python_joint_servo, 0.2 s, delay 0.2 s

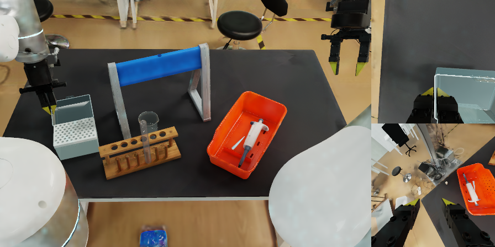R joints -139 67 -18 78 -39 -17 -54, 655 -413 323, -61 1 -79, 53 74 -41, 46. L joints 92 66 21 71 76 5 -109, 762 439 63, -27 -5 -96, 28 -96 -3, 3. Camera 58 23 856, 63 -3 -78, -3 -100 2
right.servo_j([-2.422, 1.168, -0.322, 1.367, -0.685, -0.300, -0.946])
right.gripper.move(0.046)
left.servo_j([1.607, 1.145, 0.368, 1.232, 1.332, 0.085, -1.908])
left.gripper.move(0.003)

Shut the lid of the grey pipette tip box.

left.servo_j([1.643, 1.374, 0.347, 1.561, 1.509, 0.405, -2.031])
left.gripper.move(0.000)
